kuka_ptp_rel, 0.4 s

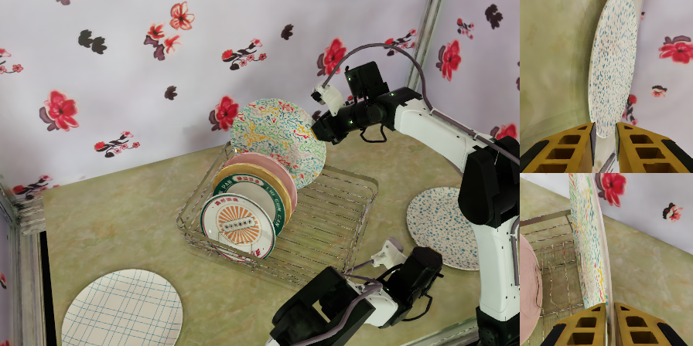R joints 9 120 110 -35 -19 -14, 546 -155 206, 60 44 -67, 55 -83 -6, 4. L joints -74 140 89 28 -11 -95, 218 -300 47, 45 -80 -39, 20 -34 92, 16. Camera -196 262 964, 64 -24 -73, -35 -94 0

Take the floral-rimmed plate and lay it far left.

R: PTP_REL {A1 0.57, A2 -1.68, A3 -1.08, A4 0.74, A5 2.03, A6 -1.22}
R: GRIP(0.0)
L: PTP_REL {A1 0.58, A2 -9.38, A3 -5.31, A4 -1.33, A5 1.18, A6 2.94}
L: GRIP(20.8)
